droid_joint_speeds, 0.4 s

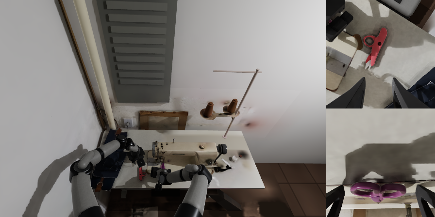R joints -74 20 -116 -87 -47 21 -40, 445 -82 14, 54 -8 -84, 15 99 0, 88. L joints -80 28 -87 -70 0 -30 -68, 447 80 152, -17 -7 -98, -48 88 1, 34. Camera -100 -53 1207, 71 -3 -71, 0 -100 3

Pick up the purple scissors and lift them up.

[0.02, 0.02, 0.03, 0.00, -0.03, -0.02, -0.01, 0.00, -0.01, -0.01, -0.01, 0.00, 0.01, 0.00, 0.00, 0.61]
